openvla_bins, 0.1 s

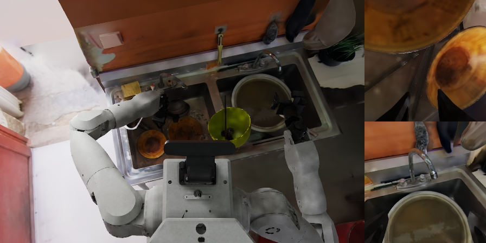R 465 -115 1205, 6 -75 66, 100 8 0, 89. L -126 20 1532, -7 66 75, -24 71 -66, 31. Camera 1558, 1 -33 -94

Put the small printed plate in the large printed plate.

128 128 128 128 128 128 253 125 130 132 127 126 133 91
